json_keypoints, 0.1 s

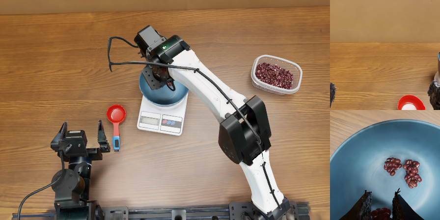R 408 47 120, 21 12 -97, 49 -87 0, 17. L 245 256 186, 99 2 -11, 2 -100 -1, 94. Camera 26 31 913, 33 0 -94, -3 -100 -1
{"right": {"points": [383.5, 33.1, 236.3, 399.2, 63.7, 119.9, 417.6, 31.2, 119.8]}, "left": {"points": [125.4, 253.4, 199.3, 245.9, 199.3, 185.4, 243.3, 313.3, 186.8]}}

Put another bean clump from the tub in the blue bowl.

{"right": {"points": [382.8, 34.7, 194.7, 396.8, 56.3, 76.9, 408.5, 35.5, 76.9]}, "left": {"points": [125.4, 253.4, 199.3, 245.9, 199.3, 185.6, 243.3, 313.3, 187.0]}}
